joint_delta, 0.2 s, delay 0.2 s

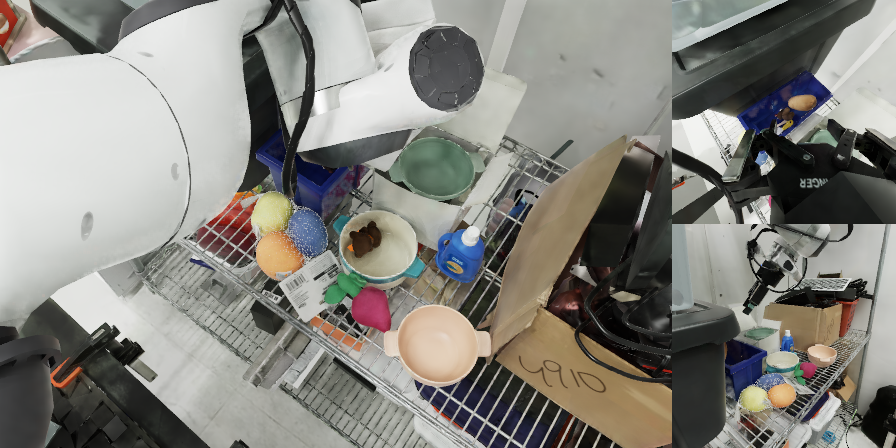R joints -19 44 20 -85 31 143 93, 802 37 249, 37 50 -79, 83 -56 3, 84. Camera 354 -291 856, 38 33 -86, 66 -75 0

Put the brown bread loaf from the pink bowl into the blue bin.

R498506505506504503499499
